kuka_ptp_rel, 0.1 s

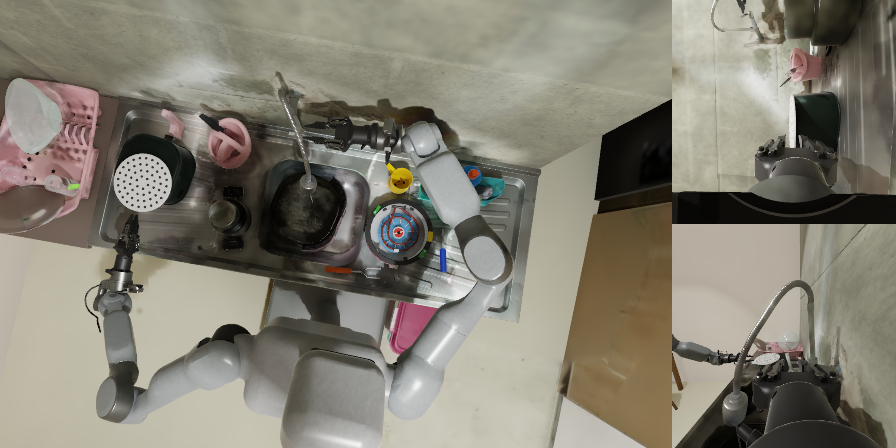R joints 42 67 -94 62 107 11 -59, 584 149 374, -8 98 -18, 100 7 -4, 31. L joints -58 44 116 -73 46 -33 -50, 267 675 127, 100 0 2, 2 -1 -100, 30. Camera 263 3 1490, 8 2 -100, 20 -98 0

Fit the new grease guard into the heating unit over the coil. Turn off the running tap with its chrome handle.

R: PTP_REL {A1 -0.29, A2 0.98, A3 0.14, A4 -0.19, A5 0.13, A6 0.04, A7 0.85}
R: GRIP(30.2)
L: PTP_REL {A1 0.35, A2 -1.63, A3 1.45, A4 -0.17, A5 -2.17, A6 1.59, A7 -0.26}
L: GRIP(29.7)
